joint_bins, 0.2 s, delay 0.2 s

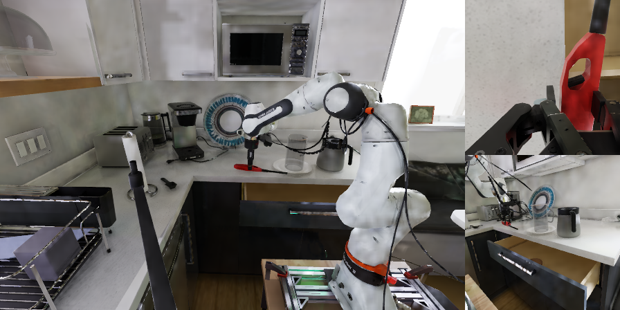R joints 8 17 28 -107 -10 124 -45, 522 351 64, 3 1 -100, -100 9 -3, 40. Camera -516 425 559, 92 2 -38, 3 -100 0

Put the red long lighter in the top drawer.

124 112 128 106 134 140 131 0
